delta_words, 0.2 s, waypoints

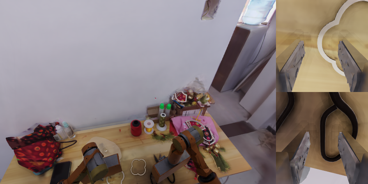R 124 688 208, 0 100 0, 88 0 47, 23. L -159 685 195, 0 100 2, 95 0 30, 28. Base. Camera 720, -1 66 75, 100 2 0

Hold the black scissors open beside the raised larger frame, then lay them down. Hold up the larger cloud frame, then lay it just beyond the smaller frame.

R right 1 down 11 near 2 ccw 1 open 1 L right 2 down 14 near 3 tipaway 0 close 1 B500500500
